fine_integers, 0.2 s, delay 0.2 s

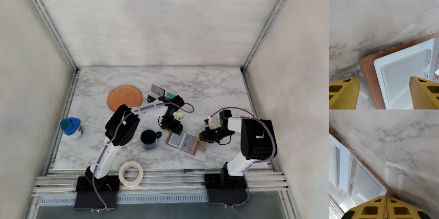R 220 -207 12, 3 65 -76, 1 -76 -65, 0. L 263 -65 20, -18 -26 -95, -53 -79 31, 50. Camera -160 16 970, 51 -3 -86, -2 -100 2
21955,-20701,1233,-24341,2,-356,0,26311,-6511,2038,27142,-8212,-1393,5044

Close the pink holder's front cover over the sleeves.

21678,-20697,848,-24549,-117,-170,0,25986,-7628,2358,27077,-8324,-1360,5050
